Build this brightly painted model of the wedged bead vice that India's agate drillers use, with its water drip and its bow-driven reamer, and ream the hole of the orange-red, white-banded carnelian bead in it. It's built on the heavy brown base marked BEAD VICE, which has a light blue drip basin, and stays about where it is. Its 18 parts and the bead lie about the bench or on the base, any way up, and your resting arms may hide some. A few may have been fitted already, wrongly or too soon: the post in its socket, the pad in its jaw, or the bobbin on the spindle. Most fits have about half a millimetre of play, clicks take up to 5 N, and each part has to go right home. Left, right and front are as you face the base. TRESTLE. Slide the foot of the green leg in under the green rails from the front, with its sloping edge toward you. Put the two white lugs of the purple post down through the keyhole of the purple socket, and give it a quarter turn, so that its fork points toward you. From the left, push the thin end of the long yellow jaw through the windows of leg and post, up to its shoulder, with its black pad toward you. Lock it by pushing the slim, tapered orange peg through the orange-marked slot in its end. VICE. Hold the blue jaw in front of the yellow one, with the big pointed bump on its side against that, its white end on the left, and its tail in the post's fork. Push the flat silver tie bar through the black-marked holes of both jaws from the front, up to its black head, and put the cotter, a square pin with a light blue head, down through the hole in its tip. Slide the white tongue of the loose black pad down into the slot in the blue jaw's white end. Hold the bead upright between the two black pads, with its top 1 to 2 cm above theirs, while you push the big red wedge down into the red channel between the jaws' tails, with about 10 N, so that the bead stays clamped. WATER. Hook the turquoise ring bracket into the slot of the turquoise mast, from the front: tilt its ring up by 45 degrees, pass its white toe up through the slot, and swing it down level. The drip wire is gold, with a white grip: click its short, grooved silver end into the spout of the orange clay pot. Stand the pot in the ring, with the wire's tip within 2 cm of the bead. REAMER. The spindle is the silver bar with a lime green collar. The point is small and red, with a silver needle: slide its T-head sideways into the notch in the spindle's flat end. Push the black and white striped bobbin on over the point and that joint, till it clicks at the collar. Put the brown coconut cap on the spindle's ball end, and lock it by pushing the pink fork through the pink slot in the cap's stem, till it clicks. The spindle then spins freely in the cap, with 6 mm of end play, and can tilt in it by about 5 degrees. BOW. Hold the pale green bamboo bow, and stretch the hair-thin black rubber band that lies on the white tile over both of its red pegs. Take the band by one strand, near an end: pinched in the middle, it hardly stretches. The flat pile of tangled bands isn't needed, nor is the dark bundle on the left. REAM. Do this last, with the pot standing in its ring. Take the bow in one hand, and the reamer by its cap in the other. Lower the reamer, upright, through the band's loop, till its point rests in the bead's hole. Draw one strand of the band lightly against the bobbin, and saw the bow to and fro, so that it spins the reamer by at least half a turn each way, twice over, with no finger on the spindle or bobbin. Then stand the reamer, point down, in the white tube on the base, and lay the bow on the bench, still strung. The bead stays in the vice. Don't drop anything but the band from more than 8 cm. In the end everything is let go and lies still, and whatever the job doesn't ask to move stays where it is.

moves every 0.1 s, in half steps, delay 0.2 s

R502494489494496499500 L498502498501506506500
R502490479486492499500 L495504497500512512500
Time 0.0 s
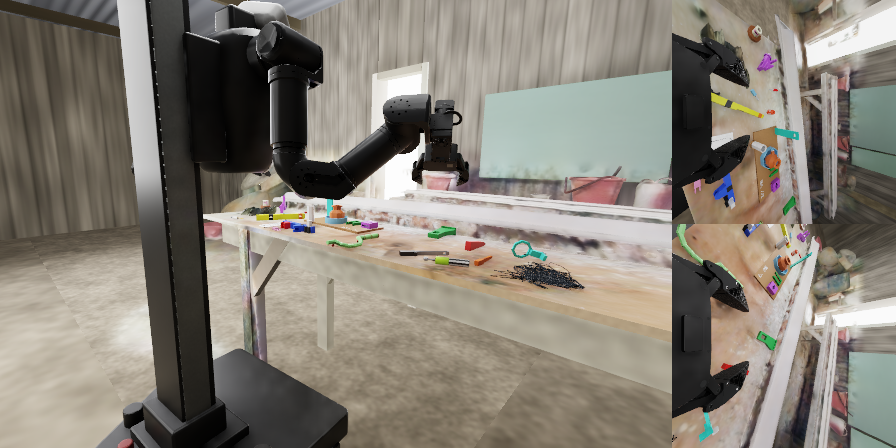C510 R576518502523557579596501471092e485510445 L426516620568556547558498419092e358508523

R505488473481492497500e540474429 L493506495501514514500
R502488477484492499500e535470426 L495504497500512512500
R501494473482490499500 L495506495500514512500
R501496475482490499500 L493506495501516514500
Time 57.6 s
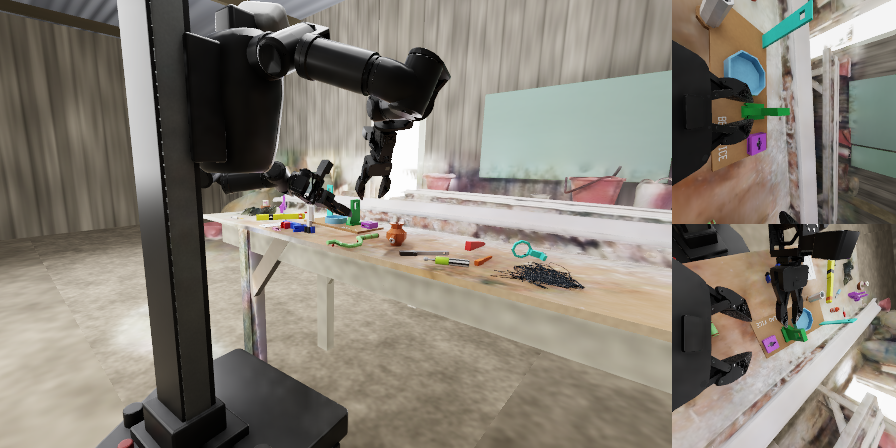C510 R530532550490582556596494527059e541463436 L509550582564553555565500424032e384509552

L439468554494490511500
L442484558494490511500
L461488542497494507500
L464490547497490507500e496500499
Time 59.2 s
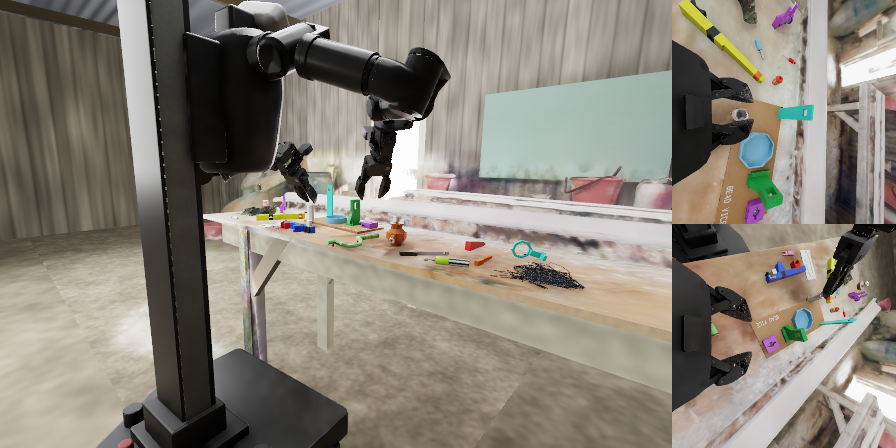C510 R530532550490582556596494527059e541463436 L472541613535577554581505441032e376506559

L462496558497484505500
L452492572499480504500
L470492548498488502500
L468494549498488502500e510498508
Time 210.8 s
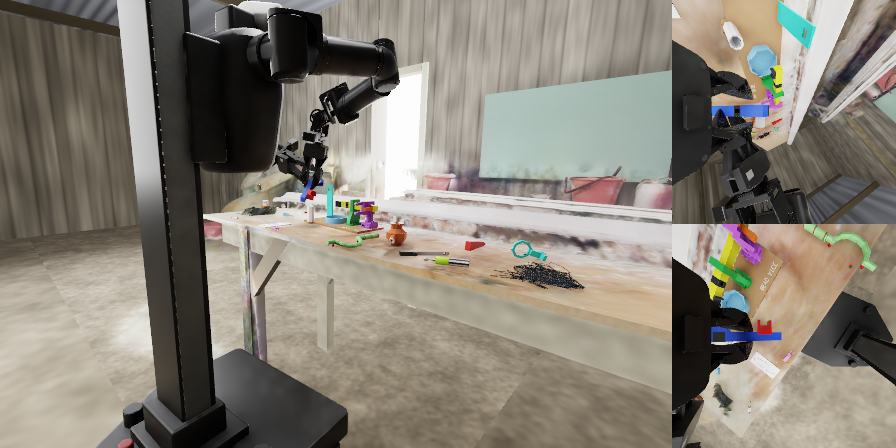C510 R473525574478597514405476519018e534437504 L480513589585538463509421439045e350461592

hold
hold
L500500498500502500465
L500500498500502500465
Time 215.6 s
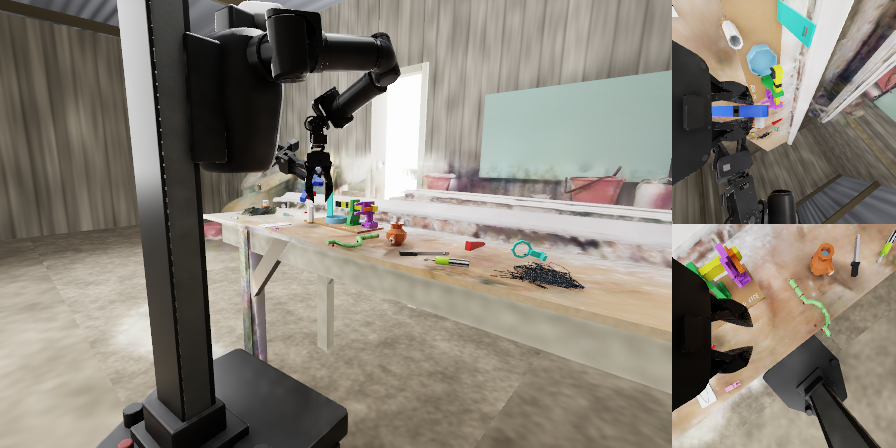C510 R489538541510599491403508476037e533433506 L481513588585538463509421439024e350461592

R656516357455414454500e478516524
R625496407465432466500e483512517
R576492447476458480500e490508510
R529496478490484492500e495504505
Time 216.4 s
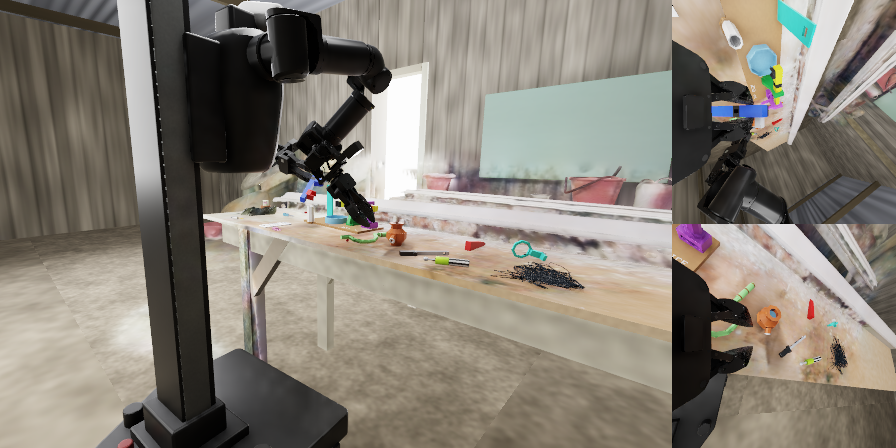C510 R528546504562577486458518411037e527437512 L481513588585538463509421439024e350461592

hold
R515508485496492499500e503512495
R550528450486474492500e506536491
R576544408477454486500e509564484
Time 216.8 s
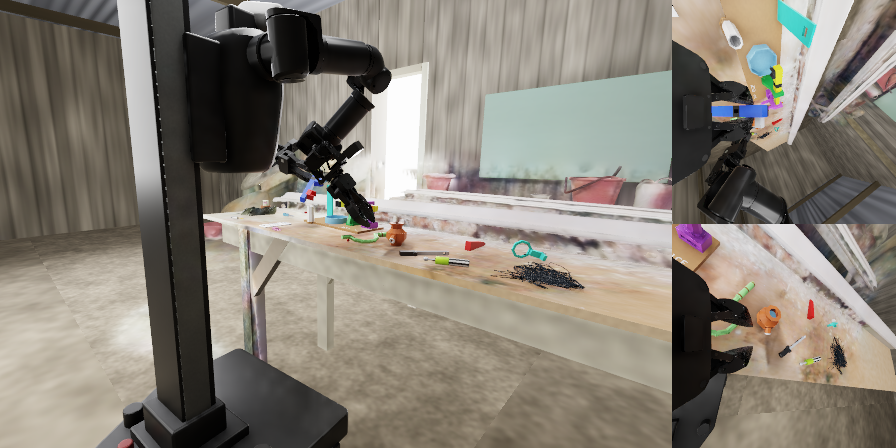C510 R528546504562577487459518410037e527438512 L481513588585538463509421439024e350461592

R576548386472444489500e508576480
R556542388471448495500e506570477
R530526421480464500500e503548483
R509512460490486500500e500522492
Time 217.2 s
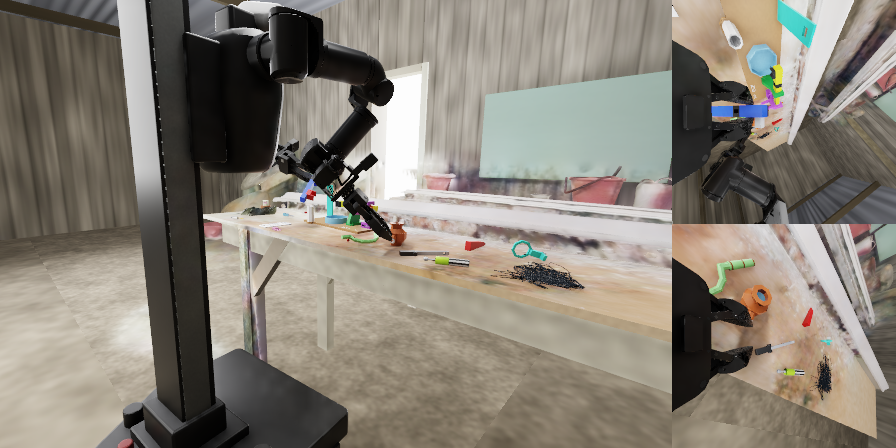C510 R542554489570571499492507401037e528448510 L481513588585538463509421439024e350461592

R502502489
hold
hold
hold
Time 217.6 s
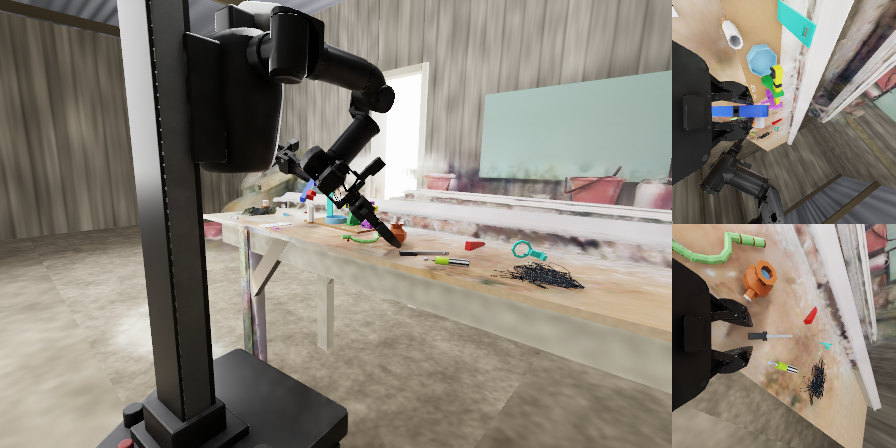C510 R545556481571571502503500400037e529453508 L481513588585538463509421439024e350461592

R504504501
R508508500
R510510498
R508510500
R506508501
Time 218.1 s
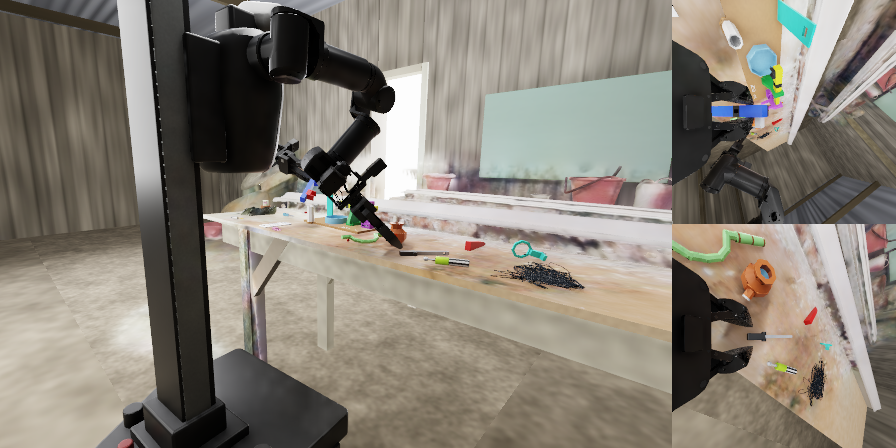C510 R546557482571571502503500400037e529454507 L481513588585538463509421439024e350461592

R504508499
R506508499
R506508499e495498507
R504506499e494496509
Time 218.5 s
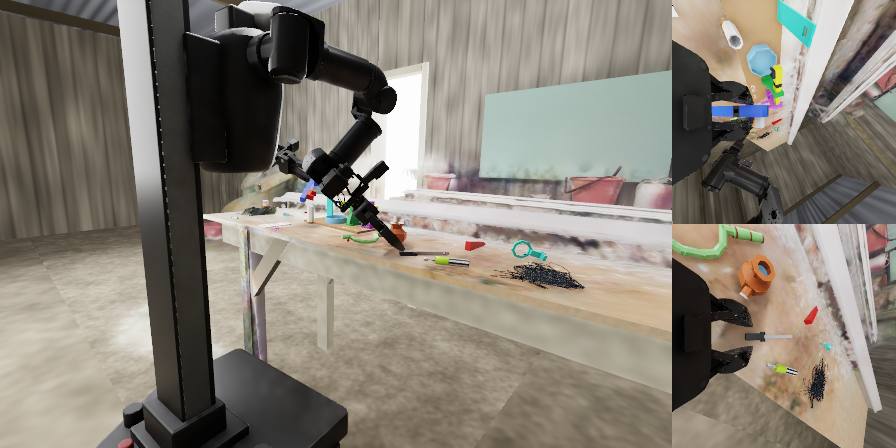C510 R547559482571571502503500400037e530454506 L481513588585538463509421439024e350461592

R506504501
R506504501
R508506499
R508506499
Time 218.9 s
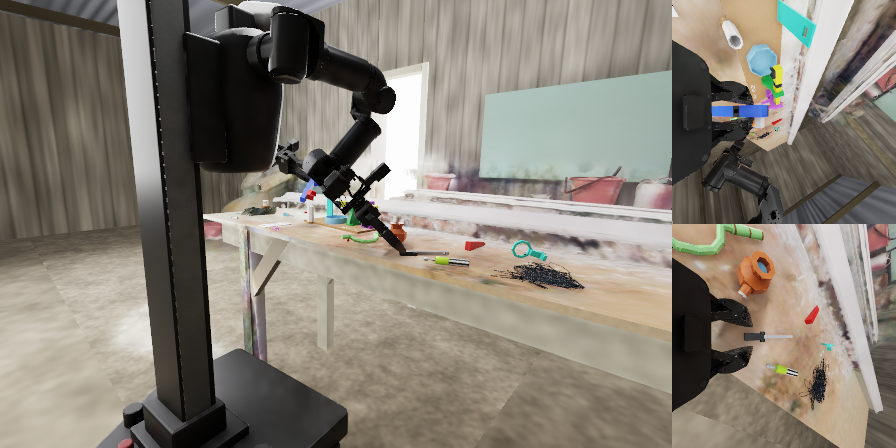C510 R548560482571571502503500400037e529454507 L481513588585538463509421439024e350461592

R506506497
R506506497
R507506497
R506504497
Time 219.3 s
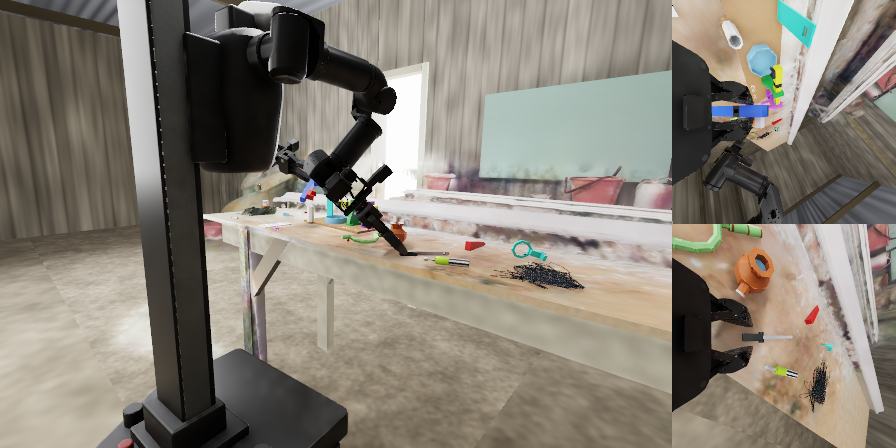C510 R550561482571571502503500400037e530455506 L481513588585538463509421439024e350461592

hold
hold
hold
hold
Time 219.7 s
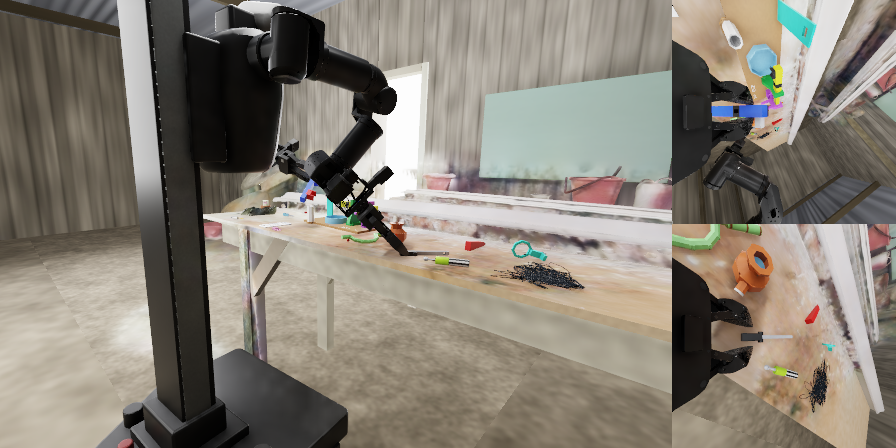C510 R550562482571571502503500400037e530455506 L481513588585538463509421439024e350461592

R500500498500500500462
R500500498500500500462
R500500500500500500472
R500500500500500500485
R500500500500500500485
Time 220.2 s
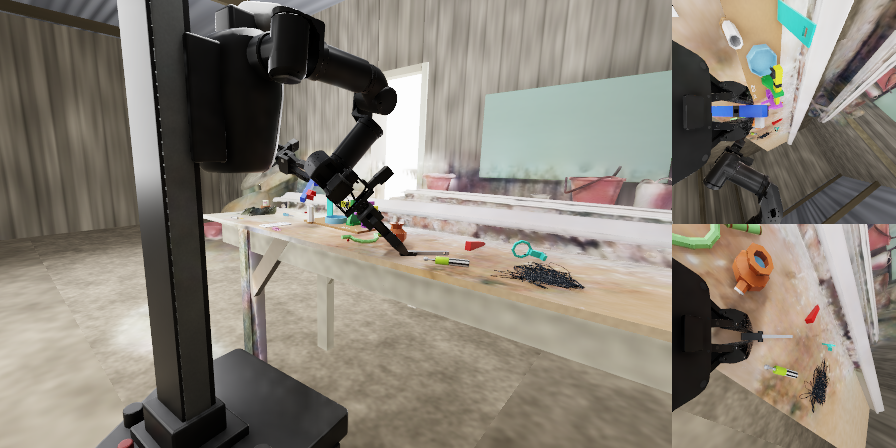C510 R550562482571571502503500400015e530455505 L481513588585538463509421439024e350461592

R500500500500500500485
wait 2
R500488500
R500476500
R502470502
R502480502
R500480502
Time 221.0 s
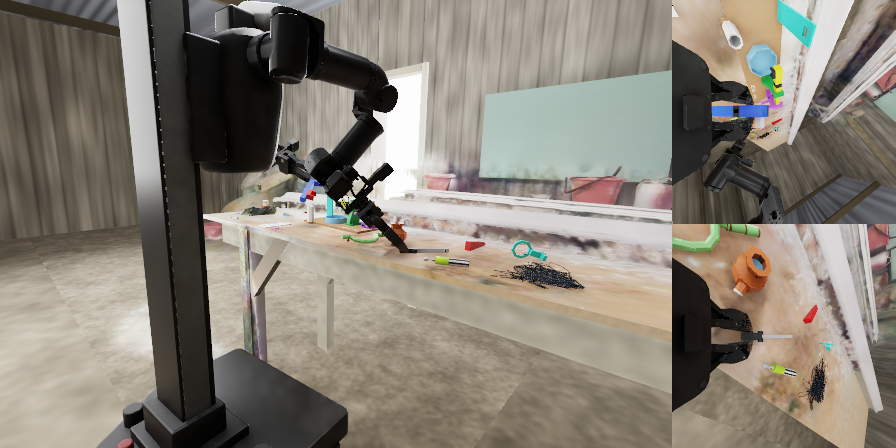C510 R550559482570571502503500400016e531453506 L481513588585538463509421439024e350461592

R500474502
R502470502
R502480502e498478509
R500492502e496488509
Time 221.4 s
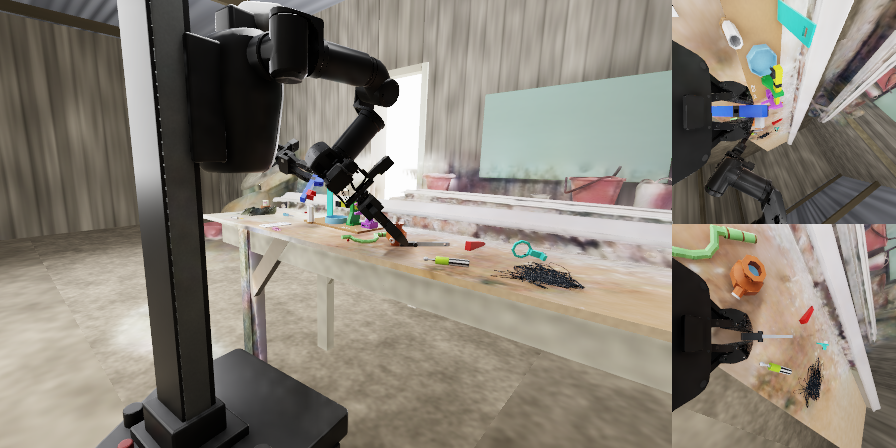C510 R550555482570571502503500400016e532449506 L481513588585538463509421439024e350461592

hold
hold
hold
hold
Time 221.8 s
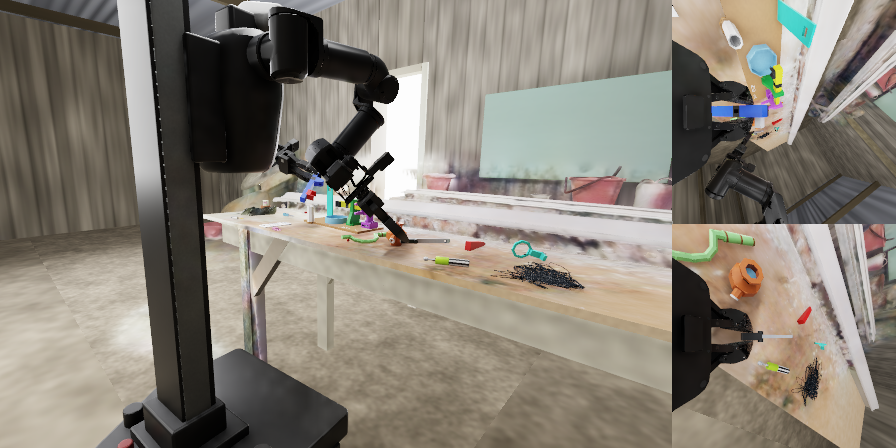C510 R550553482571571502503500400016e531447507 L481513588585538463509421439024e350462592

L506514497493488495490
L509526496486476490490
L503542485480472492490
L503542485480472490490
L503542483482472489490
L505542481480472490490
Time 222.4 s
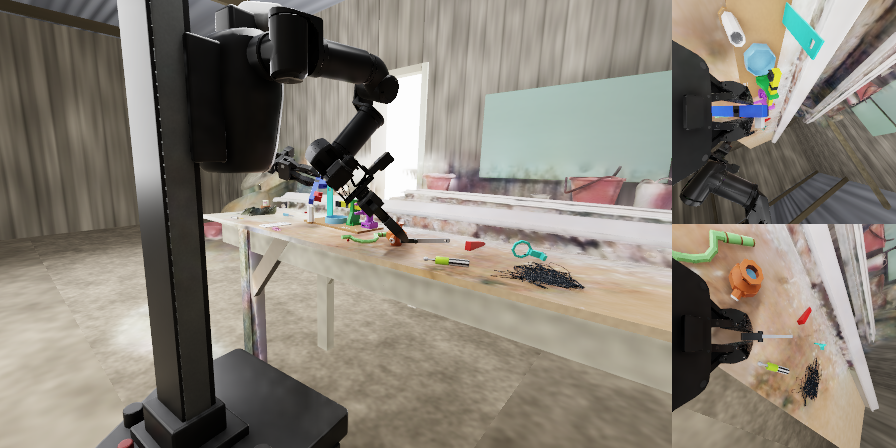C510 R550553482571571502503500400016e531447507 L483517589593528476512415448024e346465589

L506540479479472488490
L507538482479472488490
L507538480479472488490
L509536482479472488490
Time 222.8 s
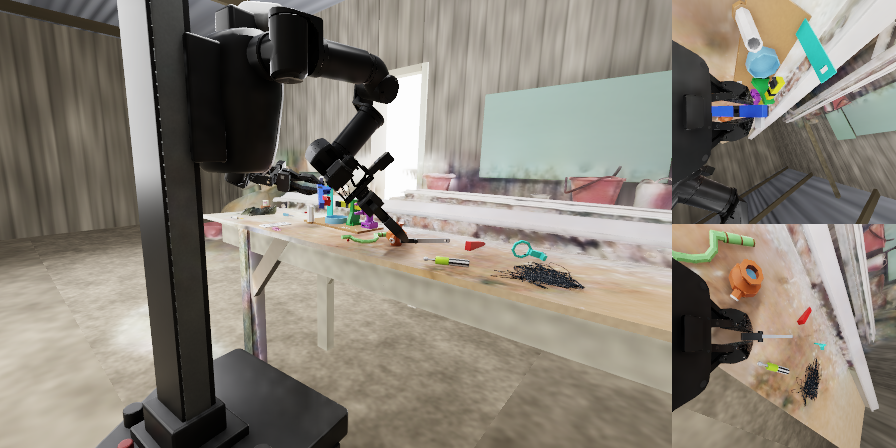C510 R550553482571571502503500400016e531447507 L485524588598517494514408462024e345473583

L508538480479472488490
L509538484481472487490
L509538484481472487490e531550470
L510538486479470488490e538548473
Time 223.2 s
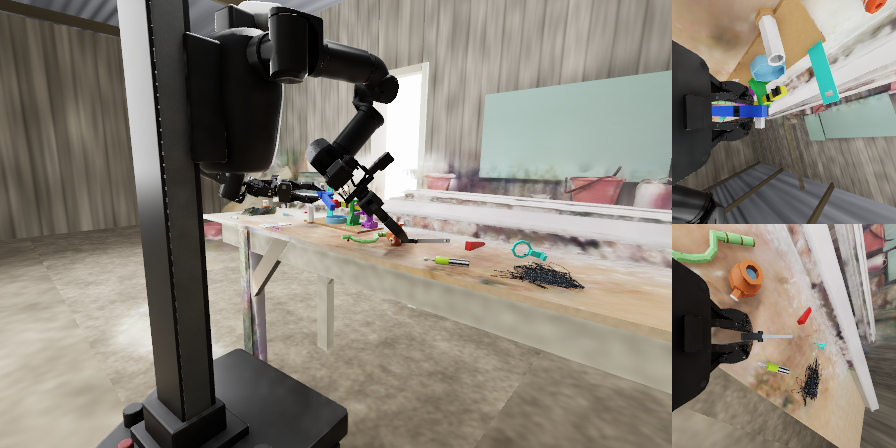C510 R550553482571571502503500400016e531447507 L486530587599508514511403477024e347484576

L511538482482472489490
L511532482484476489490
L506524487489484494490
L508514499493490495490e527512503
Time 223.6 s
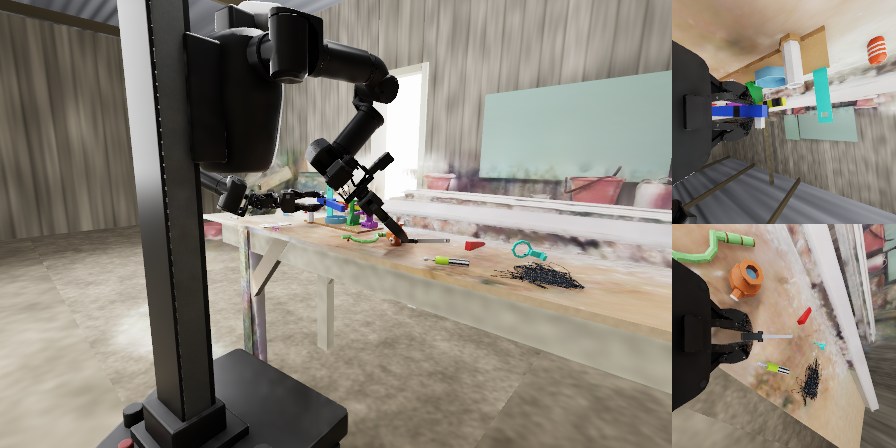C510 R550553482571571502503500400016e531447507 L488537586594502534505400492024e354494569

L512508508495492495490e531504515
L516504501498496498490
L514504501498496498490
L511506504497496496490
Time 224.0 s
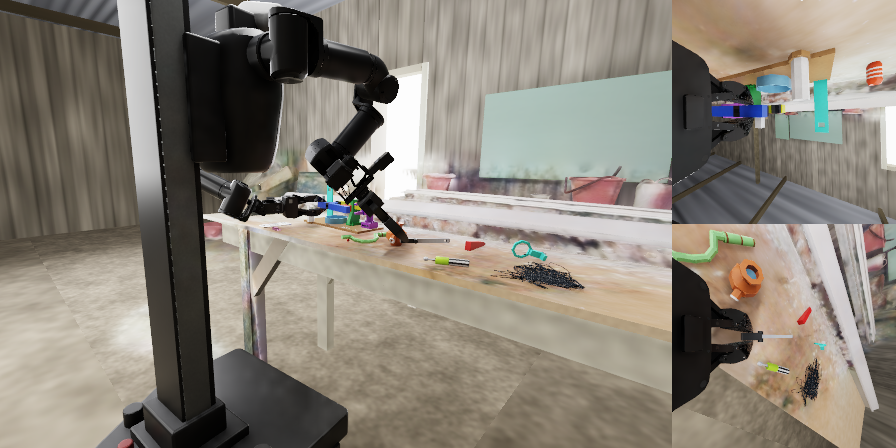C510 R550553482571571502503500400016e531447507 L490540586591501541502400498024e359498567

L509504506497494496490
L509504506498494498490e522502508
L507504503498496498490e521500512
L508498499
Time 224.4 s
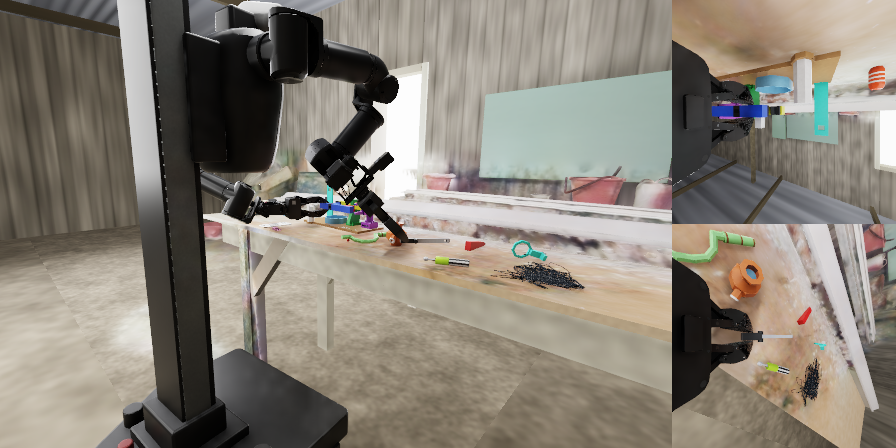C510 R550553482571571502503500400016e531447507 L492542587589500545500400500024e362500566

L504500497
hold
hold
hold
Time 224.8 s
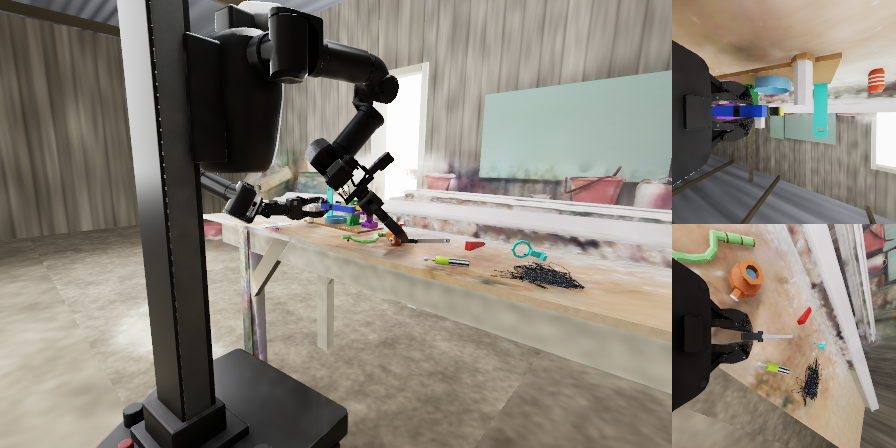C510 R550553482571571502503500400016e531447507 L493542587589500545500400500024e364499567

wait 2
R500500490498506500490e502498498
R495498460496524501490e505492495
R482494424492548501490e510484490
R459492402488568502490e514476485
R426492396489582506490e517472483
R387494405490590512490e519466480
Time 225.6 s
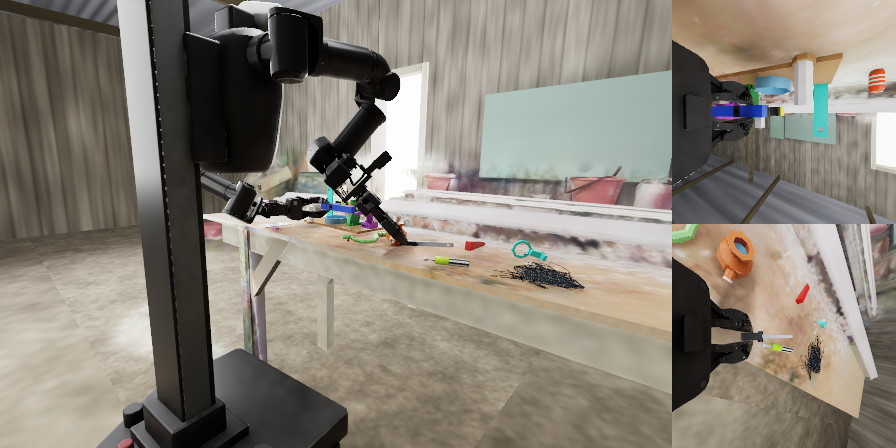C510 R547552469568571480478494403016e533444505 L493542587589500545500400500024e364499567

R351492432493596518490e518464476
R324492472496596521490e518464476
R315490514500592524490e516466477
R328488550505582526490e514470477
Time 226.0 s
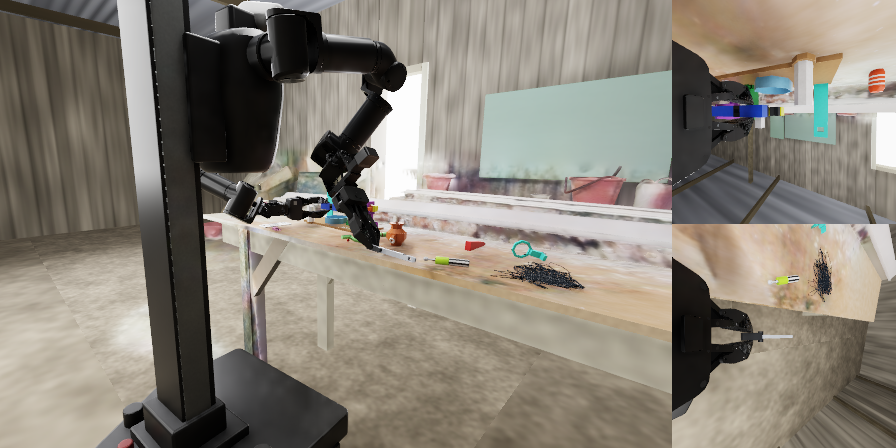C510 R519550451531573438423481439015e536438501 L493542587589500545500400500024e364499567

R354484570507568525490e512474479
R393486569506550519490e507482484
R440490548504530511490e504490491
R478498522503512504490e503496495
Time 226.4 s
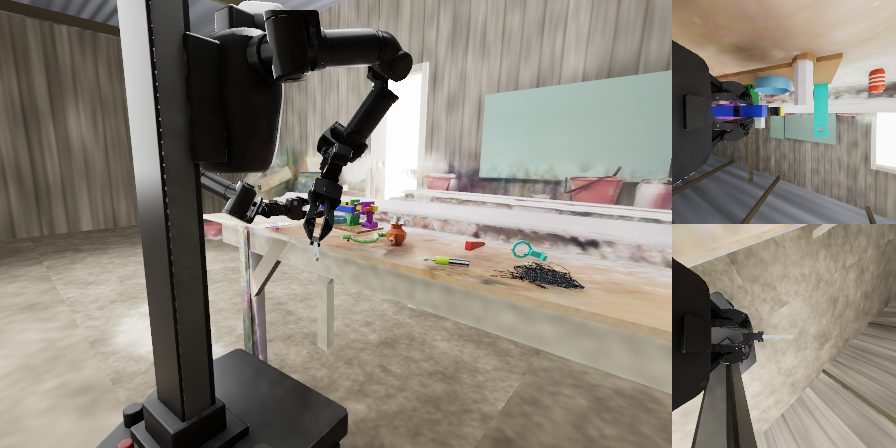C510 R485547460480575436407466488015e539432497 L493542587589500545500400500024e364499567

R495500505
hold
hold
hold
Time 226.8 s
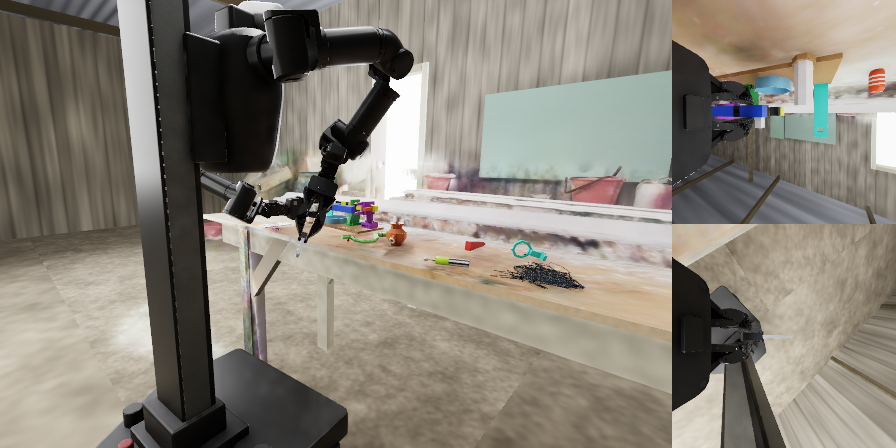C510 R480546464473575440407463496016e539431496 L493542587589500545500400500024e364499567

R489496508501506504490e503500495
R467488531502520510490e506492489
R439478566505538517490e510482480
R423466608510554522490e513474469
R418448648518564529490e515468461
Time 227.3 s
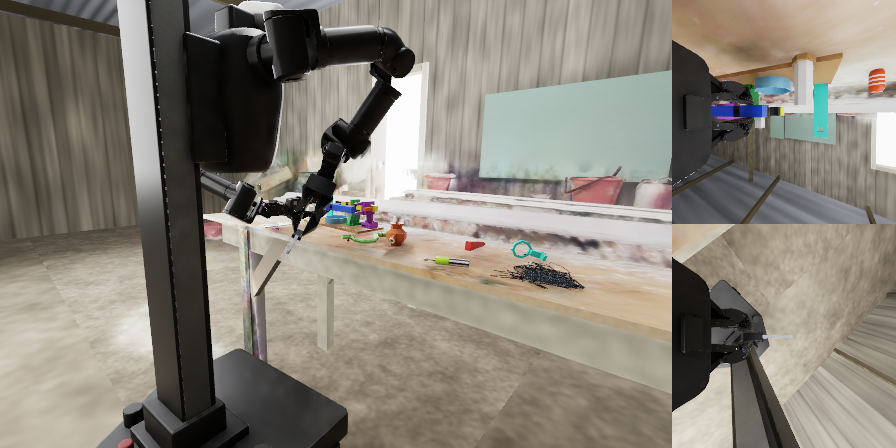C510 R474544468462573444410458506015e540430494 L493542587589500545500400500024e364499567

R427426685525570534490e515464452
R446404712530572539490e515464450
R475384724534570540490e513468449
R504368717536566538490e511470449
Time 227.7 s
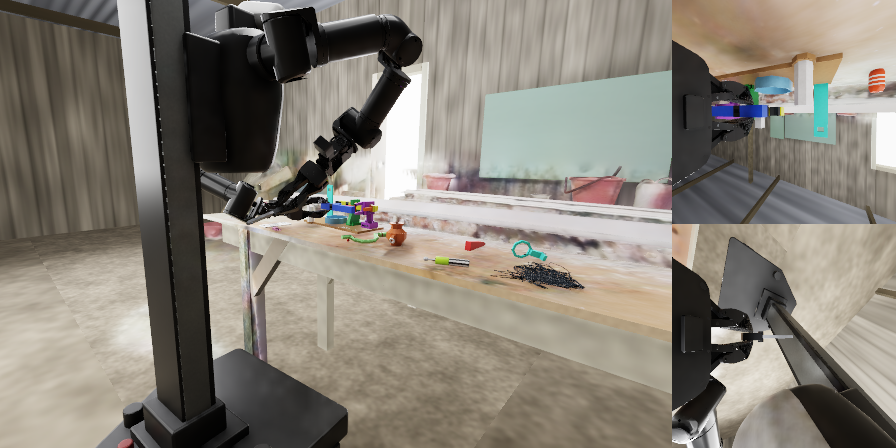C510 R456531501426564481434435538015e543424486 L493542587589500545500400500024e364499567

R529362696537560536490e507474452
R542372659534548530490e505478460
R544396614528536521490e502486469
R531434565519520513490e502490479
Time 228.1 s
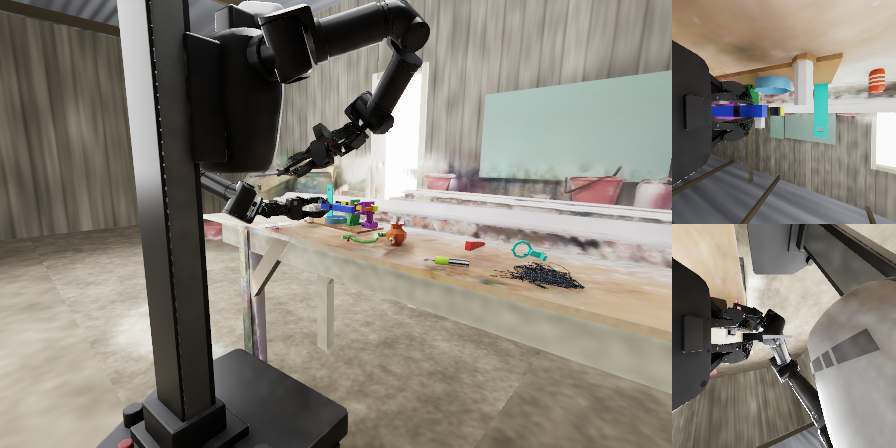C510 R457504544414539532475412540015e545419477 L493542587589500545500400500024e364499567

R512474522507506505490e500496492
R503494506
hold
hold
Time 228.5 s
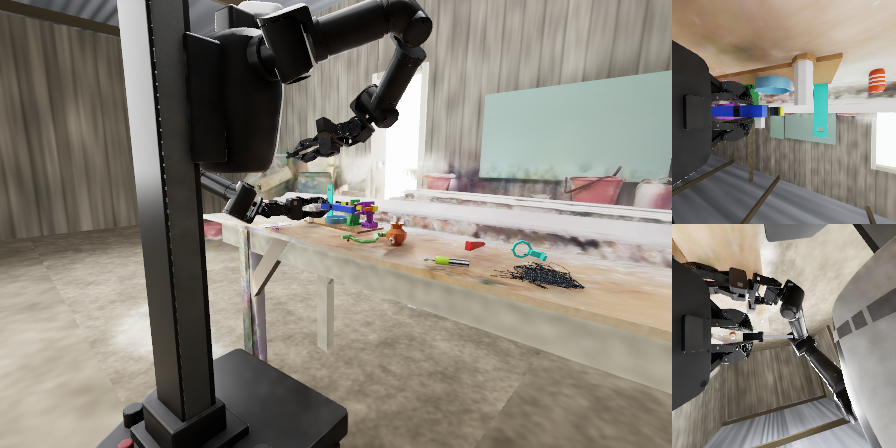C510 R462493556416528547487406532016e545417473 L493542587589500545500400500024e364499567

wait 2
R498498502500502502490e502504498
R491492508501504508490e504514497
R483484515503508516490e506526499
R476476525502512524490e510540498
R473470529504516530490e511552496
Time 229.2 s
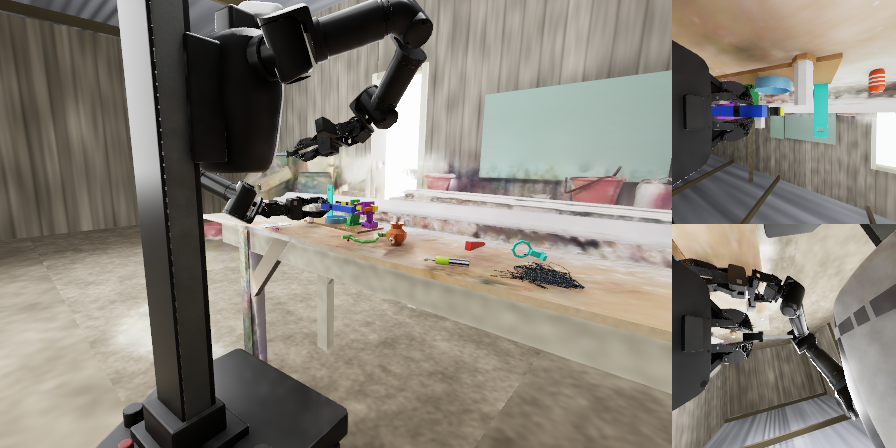C510 R461492557416524549491406532016e546419473 L493542587589500545500400500024e364499567

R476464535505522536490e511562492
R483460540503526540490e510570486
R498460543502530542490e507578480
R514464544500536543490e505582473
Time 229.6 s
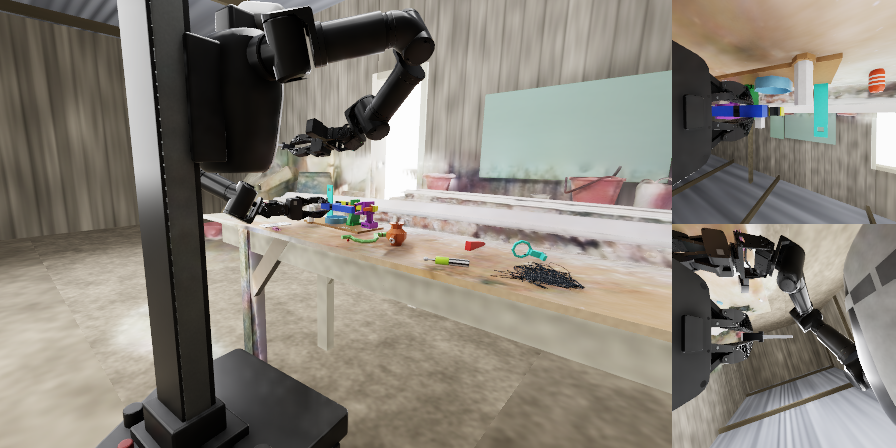C510 R457485565421504561516405528016e548430472 L493542587589500545500400500024e364499567

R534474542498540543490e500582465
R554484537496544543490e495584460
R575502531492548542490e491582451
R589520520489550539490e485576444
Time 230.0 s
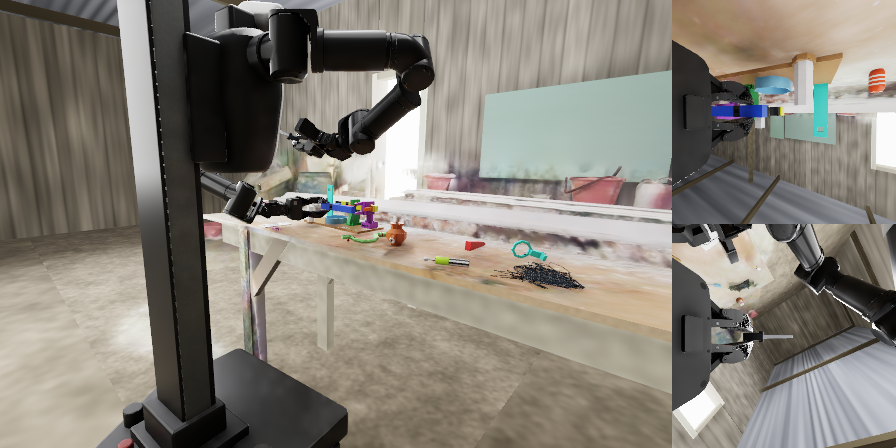C510 R463478575443483580550416518015e548445466 L493542587589500545500400500024e364499567

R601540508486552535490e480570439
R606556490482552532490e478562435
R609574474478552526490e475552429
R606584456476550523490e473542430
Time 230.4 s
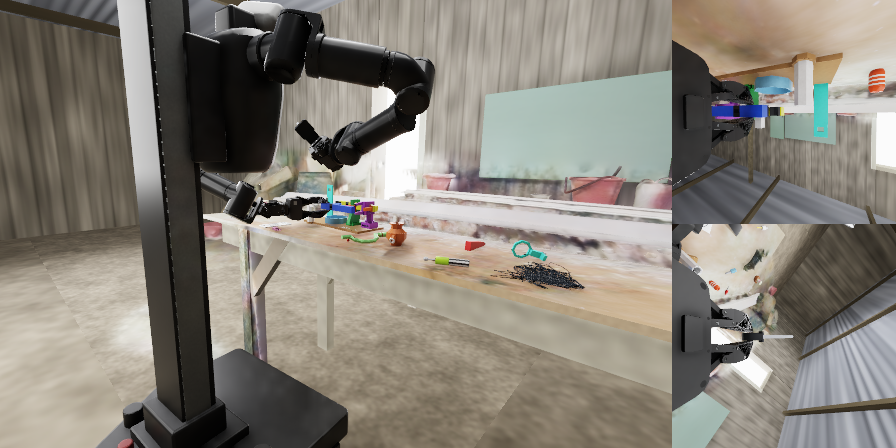C510 R483483579482480596574433500015e545460455 L493542587589500545500400500024e364499567

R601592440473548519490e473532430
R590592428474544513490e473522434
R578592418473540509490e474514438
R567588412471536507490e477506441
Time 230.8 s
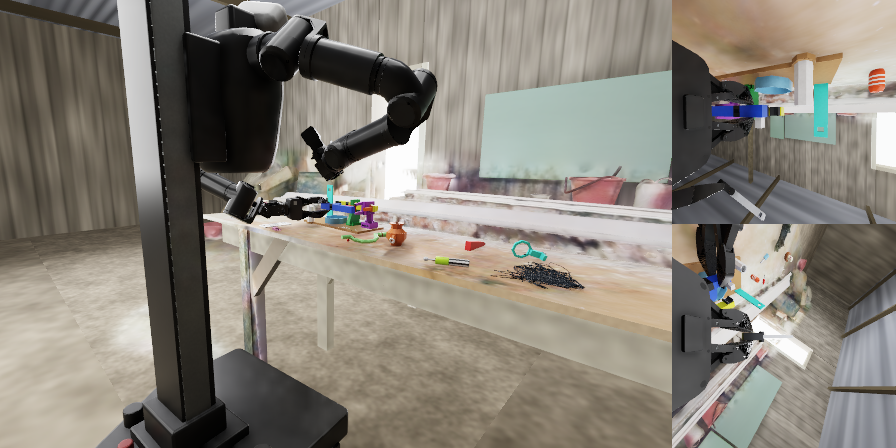C510 R506500569519497598580442483015e540467441 L493542587589500545500400500024e364499567

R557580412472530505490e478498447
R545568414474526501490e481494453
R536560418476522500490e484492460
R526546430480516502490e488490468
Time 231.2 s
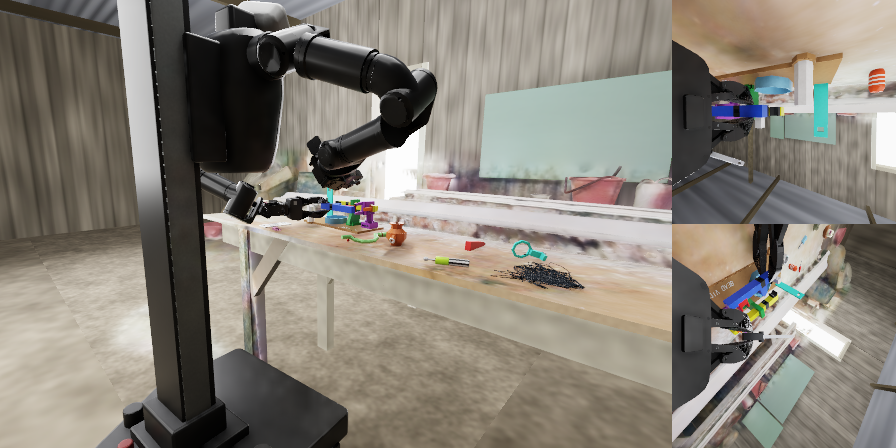C510 R520517552543517589577441475015e536469430 L493542587589500545500400500024e364499567

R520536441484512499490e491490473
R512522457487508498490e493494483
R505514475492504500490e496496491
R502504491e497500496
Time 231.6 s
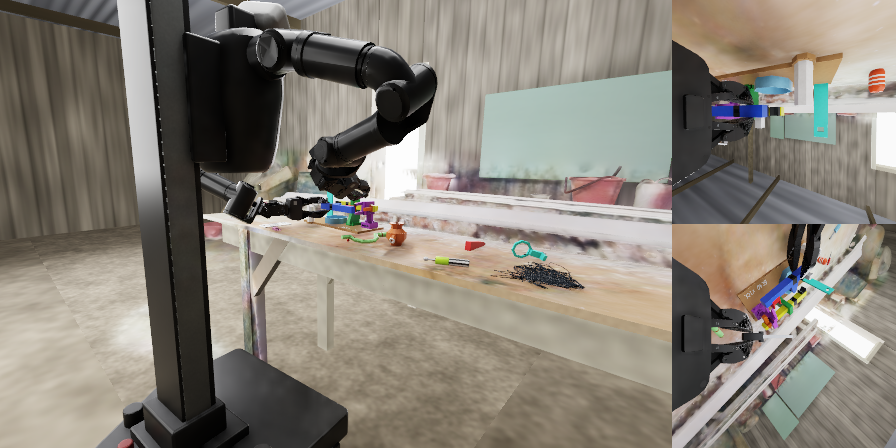C510 R525526539552529580574437475015e533467424 L493542587589500545500400500024e364499567

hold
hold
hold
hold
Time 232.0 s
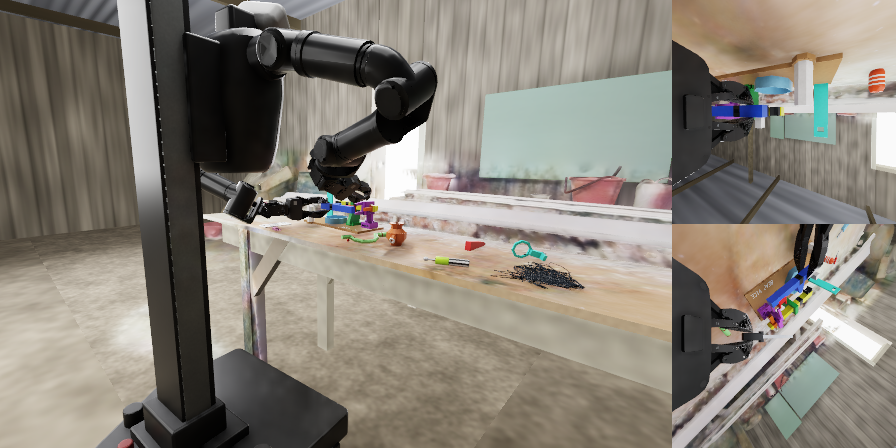C510 R526527537553530579573436475016e533466423 L493542587589500545500400500024e364499567

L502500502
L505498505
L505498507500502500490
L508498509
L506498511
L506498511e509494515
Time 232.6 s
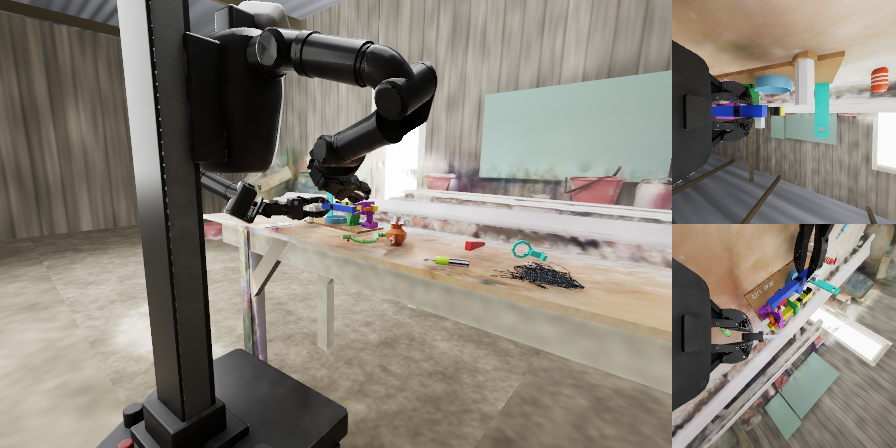C510 R526527537553531579573436475016e533467423 L494542587589500545500400500024e364499568

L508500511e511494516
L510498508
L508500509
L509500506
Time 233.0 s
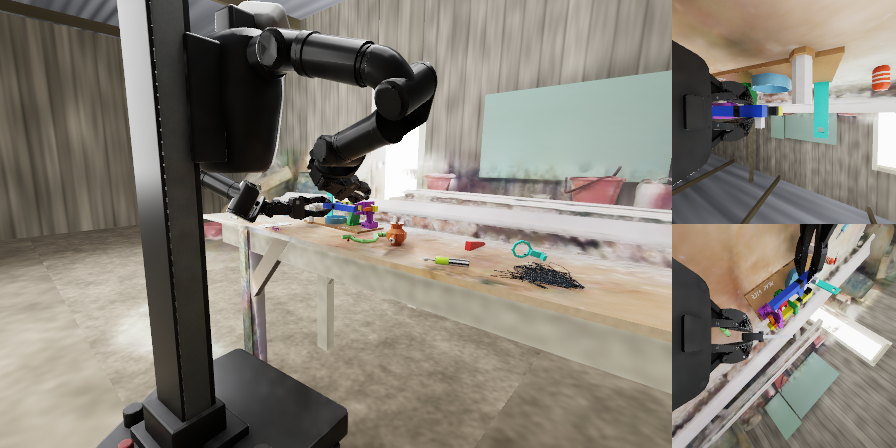C510 R526527537553531579573436475016e533467423 L495542589589500545500400500024e366499570

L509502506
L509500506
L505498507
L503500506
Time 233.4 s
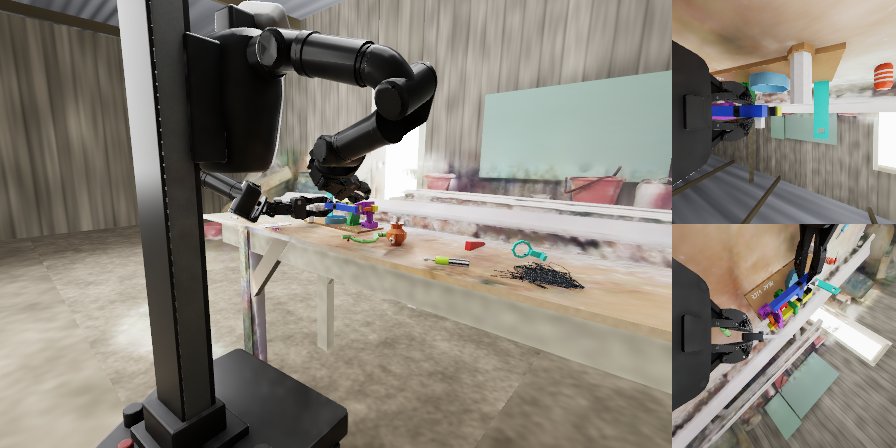C510 R526527537553531579573436475016e533467423 L496542590590500545500400500024e367499570

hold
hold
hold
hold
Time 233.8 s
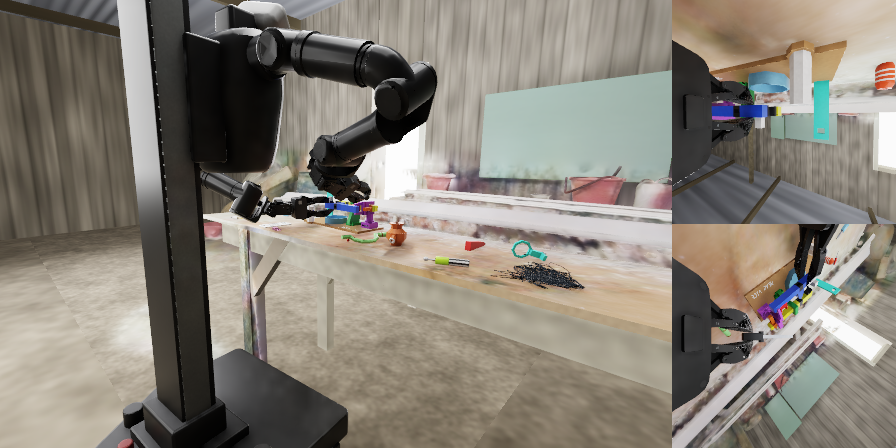C510 R526527537553531579573436475016e533467423 L497542591590500545500400500024e368499570

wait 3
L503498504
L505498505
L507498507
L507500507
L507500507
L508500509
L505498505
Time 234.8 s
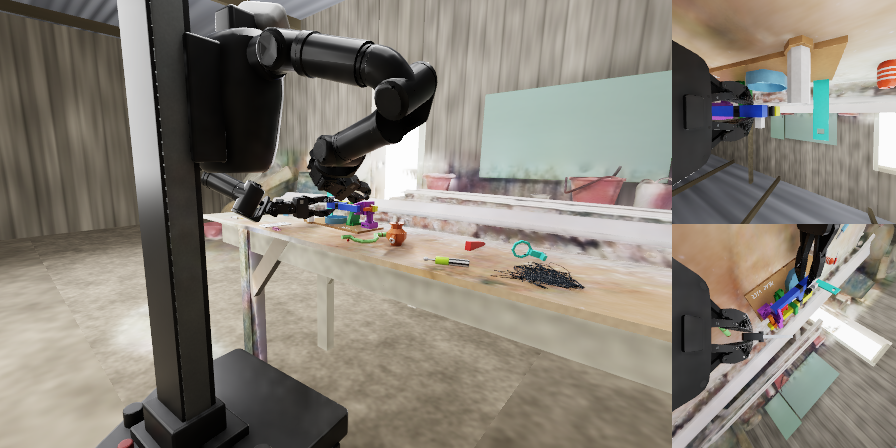C510 R526527537553531579573436475016e533467423 L498542592590500545500400500024e369499571

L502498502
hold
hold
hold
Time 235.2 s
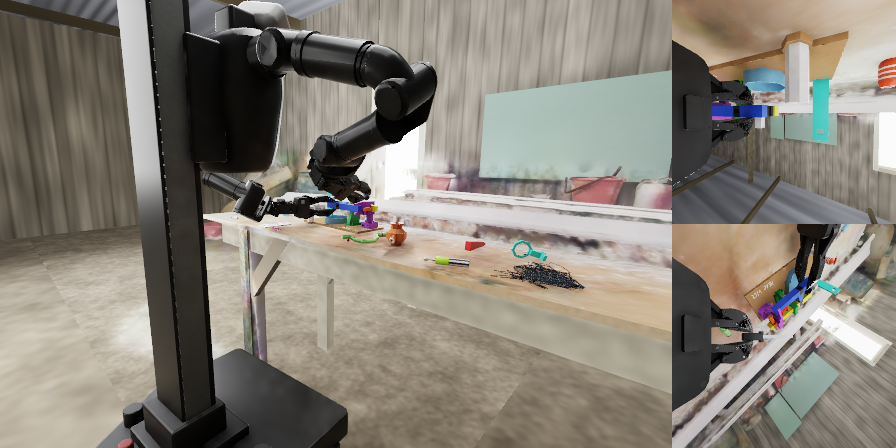C510 R526527537553531579573436475016e533467422 L499542593589500545500400500024e369499571

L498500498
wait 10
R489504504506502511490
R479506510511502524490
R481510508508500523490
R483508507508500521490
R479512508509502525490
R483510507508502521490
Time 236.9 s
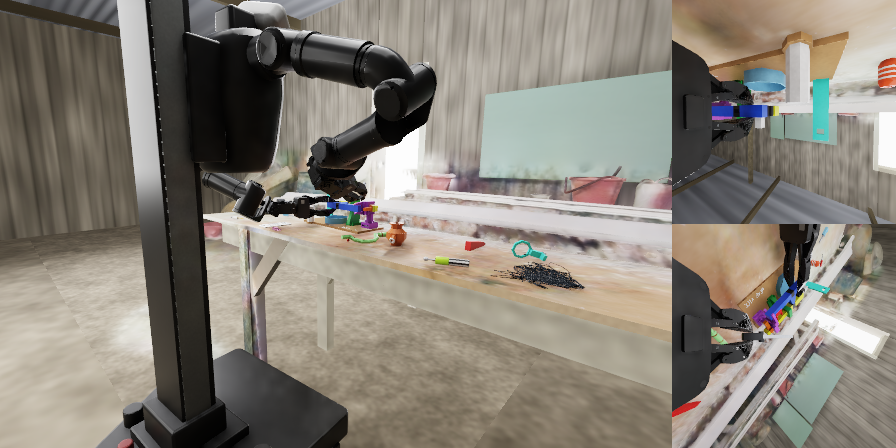C510 R522528539549532581581450471016e532467422 L499542593589500545500400500024e369499571

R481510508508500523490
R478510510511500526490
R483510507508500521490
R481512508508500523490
